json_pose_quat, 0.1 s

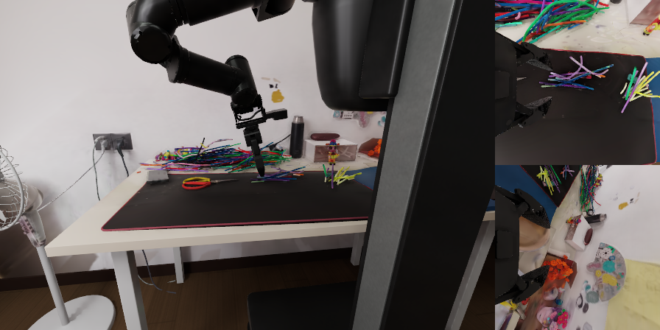R 274 -446 238, 75 29 -59, 39 -92 4, 92. L 231 225 40, 7 -25 -97, -99 5 -9, 69. Camera -512 370 291, 95 -12 -29, -13 -99 0
{"right": {"position": [0.274, -0.446, 0.238], "rotation": [0.072, -0.872, -0.185, -0.448], "gripper": 0.092}, "left": {"position": [0.231, 0.225, 0.040], "rotation": [0.059, 0.678, -0.723, 0.117], "gripper": 0.069}}

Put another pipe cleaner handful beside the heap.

{"left": {"position": [0.232, 0.225, 0.020], "rotation": [0.059, 0.679, -0.722, 0.117], "gripper": 0.070}}
